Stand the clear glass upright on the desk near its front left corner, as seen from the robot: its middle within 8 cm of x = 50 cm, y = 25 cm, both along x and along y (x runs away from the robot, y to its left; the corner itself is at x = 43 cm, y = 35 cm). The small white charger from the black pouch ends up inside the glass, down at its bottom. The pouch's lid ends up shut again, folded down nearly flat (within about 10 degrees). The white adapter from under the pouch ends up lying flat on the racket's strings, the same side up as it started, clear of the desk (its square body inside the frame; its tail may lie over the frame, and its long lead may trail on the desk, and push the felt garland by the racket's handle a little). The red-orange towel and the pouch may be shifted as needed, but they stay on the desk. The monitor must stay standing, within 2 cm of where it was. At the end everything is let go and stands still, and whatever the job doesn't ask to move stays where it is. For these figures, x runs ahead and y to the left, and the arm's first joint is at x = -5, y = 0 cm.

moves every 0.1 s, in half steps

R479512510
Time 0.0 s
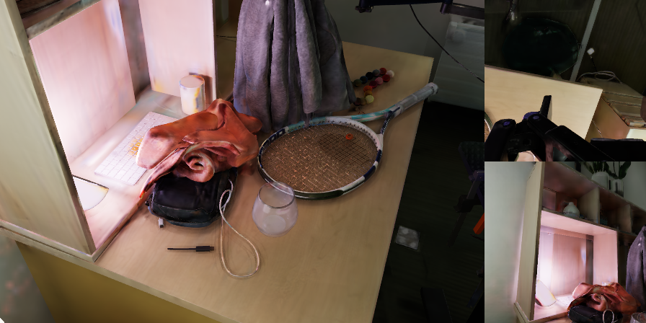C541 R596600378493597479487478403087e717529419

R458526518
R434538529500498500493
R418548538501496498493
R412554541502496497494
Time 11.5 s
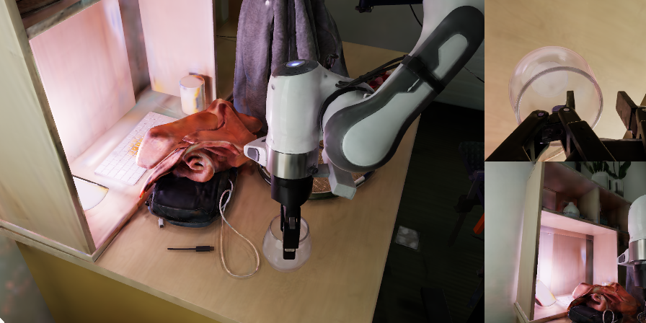C541 R520670385501598480497480402046e616539411

R497524486498508503500
R496518488498508503500
R495512490500508504500
R495506490500508504500
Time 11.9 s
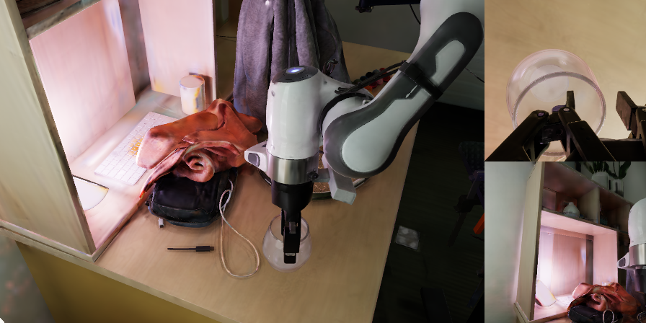C541 R521673384502598480497480402046e615540411

R492504490500508504500
R494504491500508504500
R494504491500508504500
R495504492498508503500
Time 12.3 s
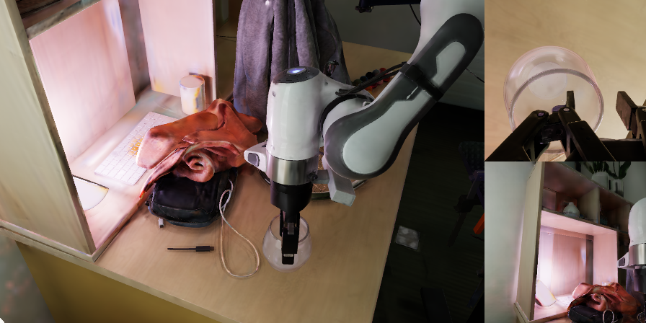C541 R520673384500598480495480402046e615541411

R502504494
R504502498
R504500500
hold
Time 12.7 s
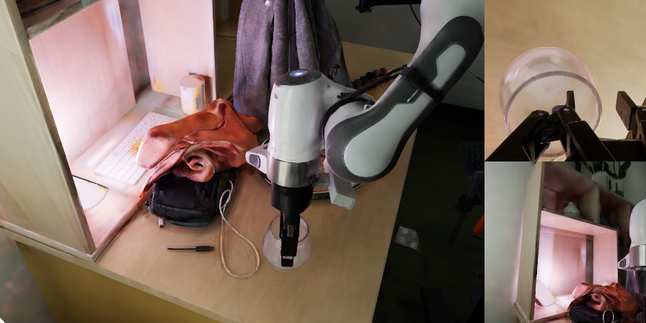C541 R520673383499598480493479402046e614541411

hold
R502496501
R502496501
R502496501
R502496501
R502496501
R502496501
R502496501500498500460
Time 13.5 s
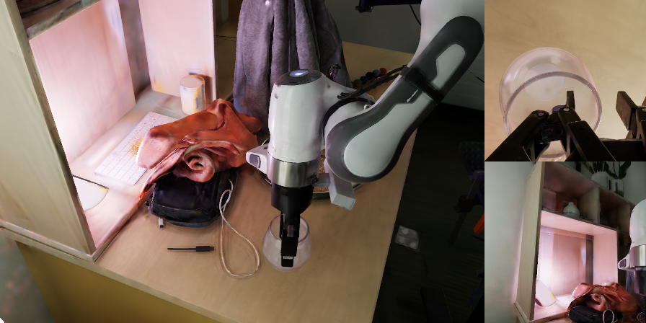C541 R520673383499598479493479402045e614541411

R502496501500498500460
R502498501500498500460
R503498502500498500467
R503500502500498500476
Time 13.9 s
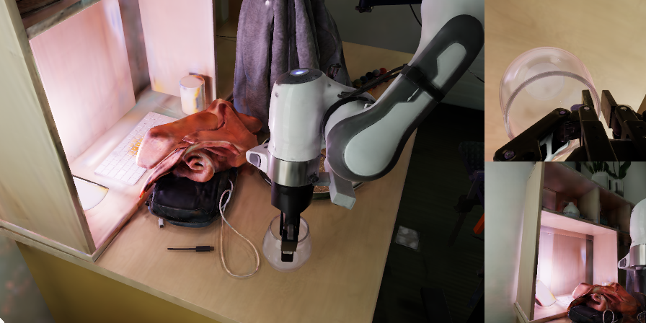C541 R520673383499598479493479402011e615541411

R502500501500498500486
R500500500500498500495
R500500500500498500495
R500500500500498500495
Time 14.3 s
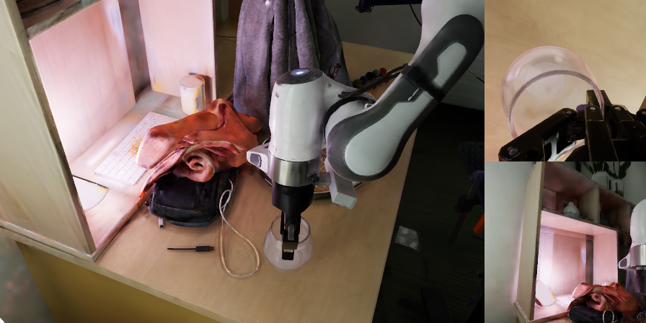C541 R520673383499598479493479402006e615540411

hold
hold
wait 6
R502478497
R504456493
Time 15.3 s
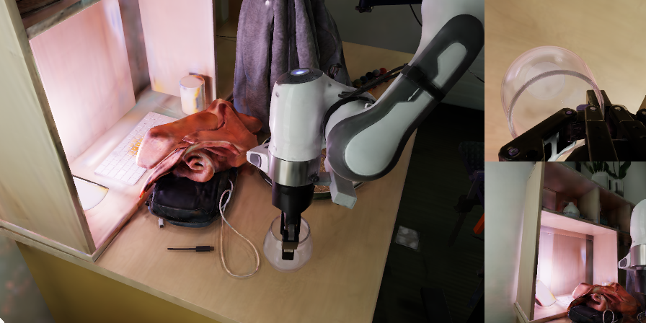C541 R520673383498598479494479402006e615540411

R516444472
R527438451
R539454428
R548470414
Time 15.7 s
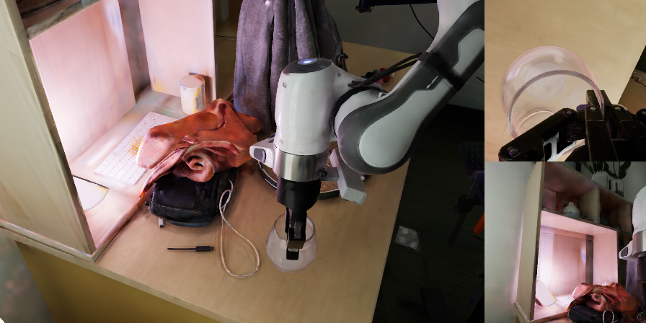C541 R521666378498597478496478403006e618537410

R548486414504506498495
R545494415504506498495
R540496416504506500495
R534496422503506502495
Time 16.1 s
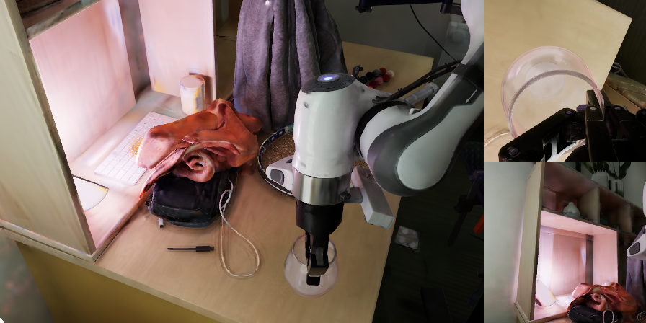C541 R529665363500597478496478403006e622535406

R532496421503506502495
R531496422505506503495
R527496432505506503495
R521506442505506503495
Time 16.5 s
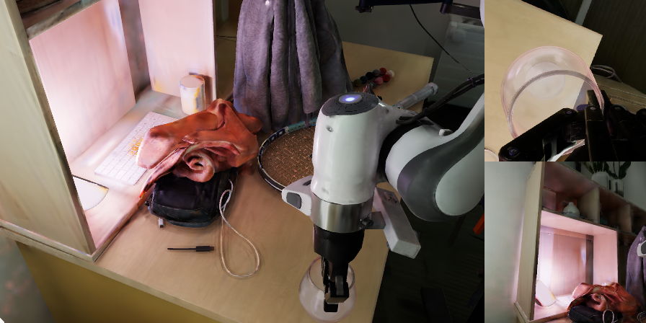C541 R535665350501598478496478403006e623535401

R515512455502506504495
R507516471502506504495
R501524484502506504495
R496528488503506502495
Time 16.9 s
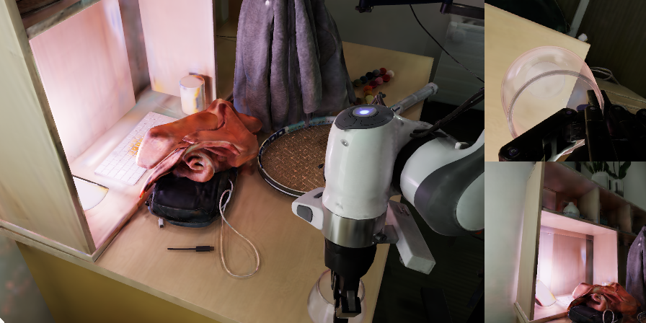C541 R538666345500598478496478403006e624535400

R492530490503506502495
R491530487503506502495
R489526488502506504495
R489526488502506504495
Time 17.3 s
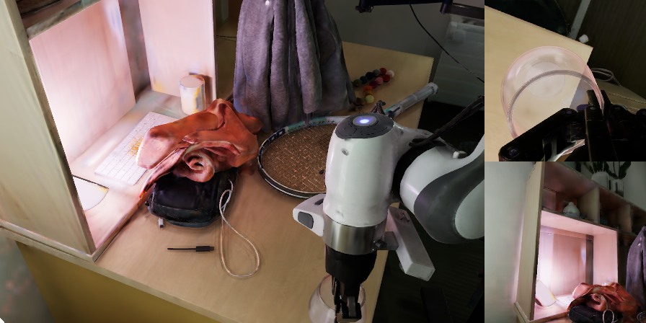C541 R538669345501598478496478403006e622536399

R488526490502506504495
R489526491503506502495
R489522491503506502495
R488516490502506504495
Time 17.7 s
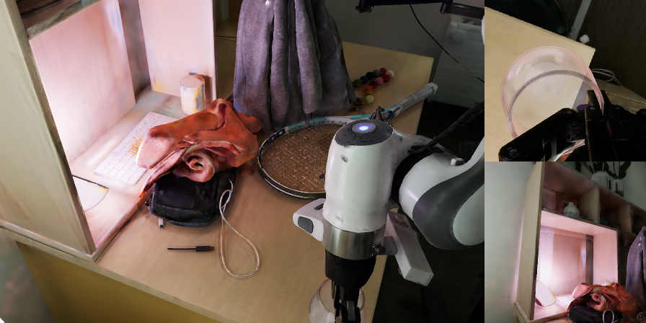C541 R539672345501598478495478402006e621537399

R488510490502506504495
R488508490502506504495
R488508490503506502495
R489508491503506502495
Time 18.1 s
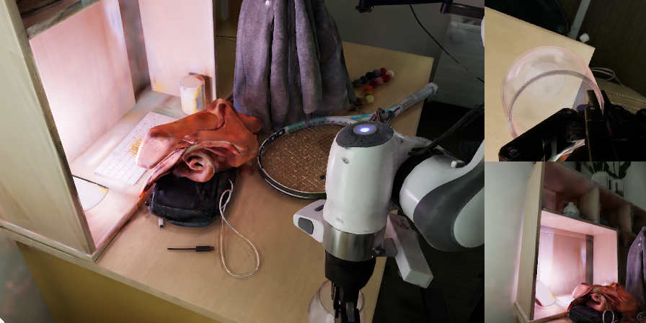C541 R538672345500598479494479402006e621537398

R488508492
R489506495
R488504500
R490502501
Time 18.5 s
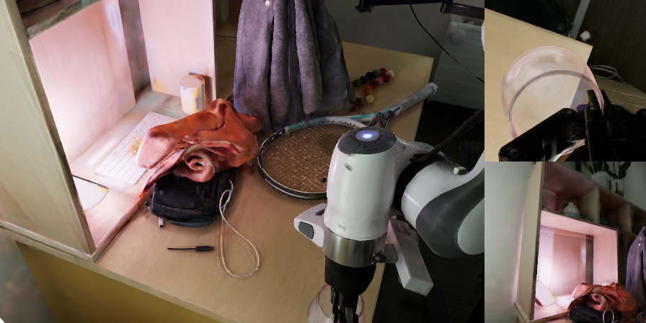C541 R538673344499598479493479402006e621538397

R493500503
hold
hold
hold
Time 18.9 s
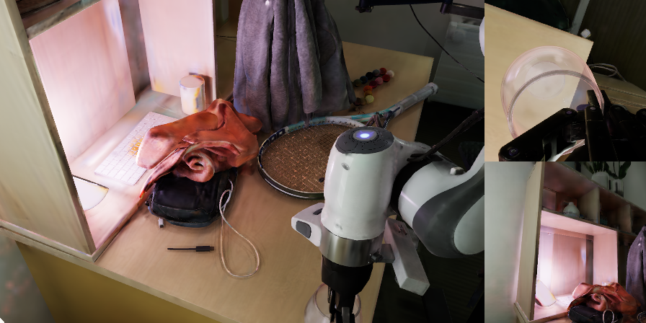C541 R536673344498598480493480402006e620538397

hold
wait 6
R504500500500498500531
R504500500500498500531
R504500500500498500530
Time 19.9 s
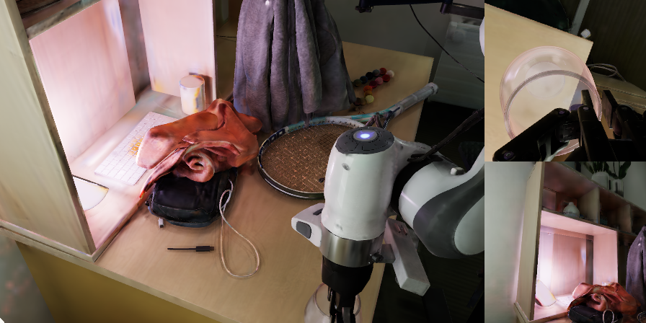C541 R537673344498598480493480402021e620538397

R504500500498498499520
R503500502498498499511
hold
hold
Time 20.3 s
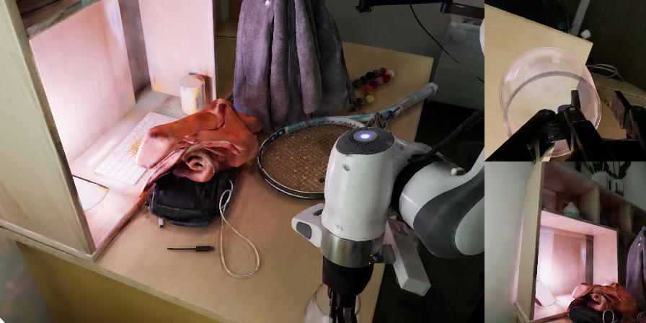C541 R537673344499598480493480402037e620538397

hold
hold
hold
hold
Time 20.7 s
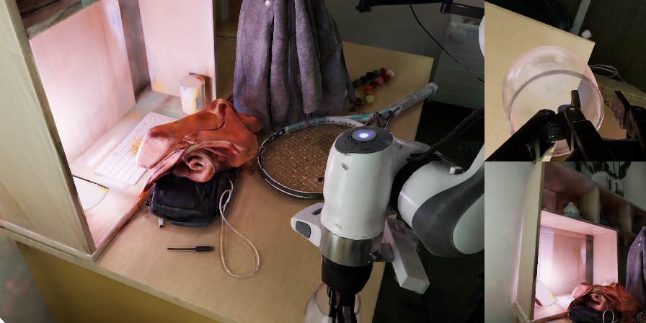C541 R537673344499598480494480402037e620538397

R502500497
R502498497
R502498497
hold
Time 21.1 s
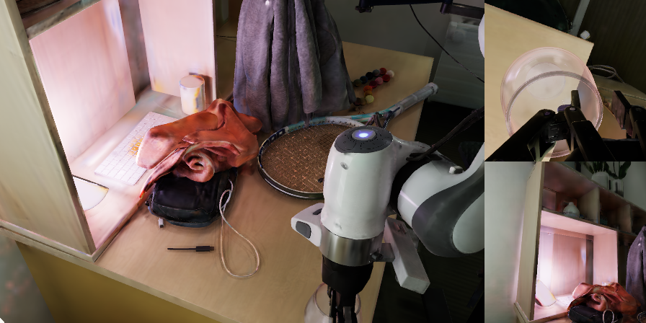C541 R537673344499598479494479402037e620538398

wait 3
R501474506
R501450510
R501422520
R502402527
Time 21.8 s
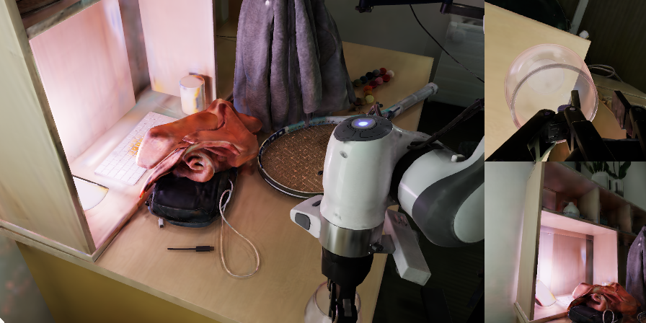C541 R536668345499598479494479403037e623536399

R495404552503500502500
R487414575505502503500
R481440592507502504507
R474464602509500504507
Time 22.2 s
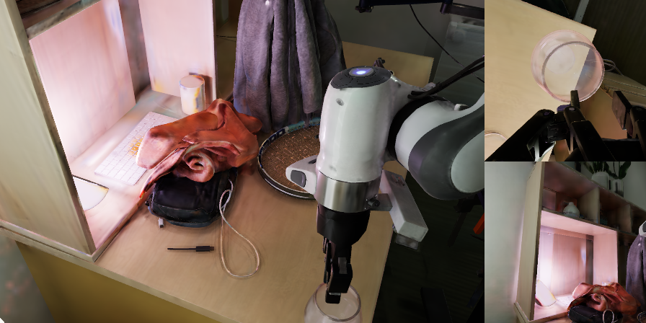C541 R533655354498598479493479403041e628531403

R472480603511500505506
R480492575509498504500
R478492571509498504505
R476488575509498504505
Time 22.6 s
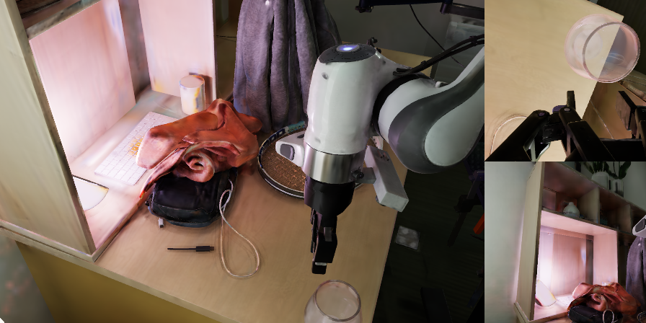C541 R529654366496598481493481402047e629529406

R470484588511498505500
R475484572509498504500
R473482575509500504500
R469482578509498504500
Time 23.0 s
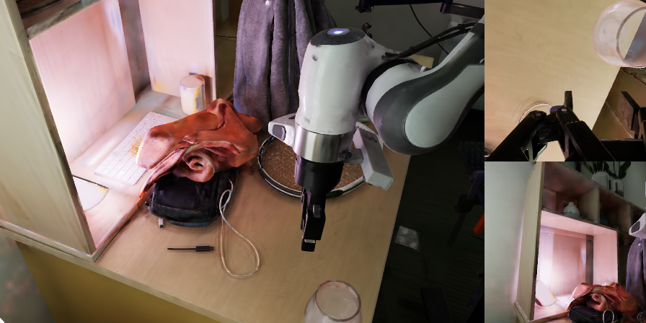C541 R526652377494599484493483402049e629529409

R463480588511498505500
R467482569509498504500
R465482573509500504509
R463482576509498504509
